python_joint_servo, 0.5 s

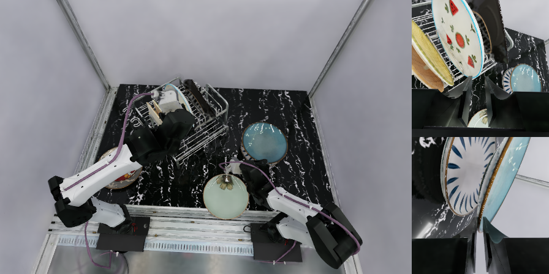R joints 37 66 18 7 39 -61, 277 -259 99, 85 -15 -51, 50 -9 86, 5. L joints -56 82 92 -43 -47 -45, 300 63 364, 93 -6 -36, 6 -94 32, 19. Camera -144 -25 994, 51 2 -86, 5 -100 1
right.servo_j([0.644, 1.148, 0.315, 0.120, 0.675, -1.063])
right.gripper.move(0.005)
left.servo_j([-0.971, 1.423, 1.603, -0.747, -0.813, -0.784])
left.gripper.move(0.019)

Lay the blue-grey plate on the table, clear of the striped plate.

right.servo_j([0.772, 0.974, 0.390, -0.511, 0.954, -0.579])
right.gripper.move(0.000)
